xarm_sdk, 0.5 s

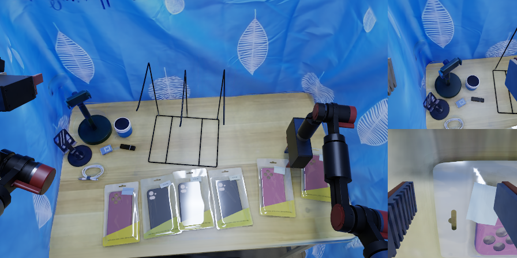R 522 -335 52, 0 0 -100, -100 2 0, 49. L 465 373 516, 79 0 -61, 0 -100 0, 70. Camera 62 -16 1005, 51 2 -86, 4 -100 0
right.set_servo_cartesian([521.5, -335.5, 52.0, 180.0, 0.1, -91.4])
right.set_gripper_position(600)
left.set_servo_cartesian([465.3, 373.0, 516.3, -179.7, -52.3, -0.3])
left.set_gripper_position(850)

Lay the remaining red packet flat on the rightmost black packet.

right.set_servo_cartesian([522.7, -337.9, 26.3, 180.0, 0.1, -92.2])
right.set_gripper_position(550)
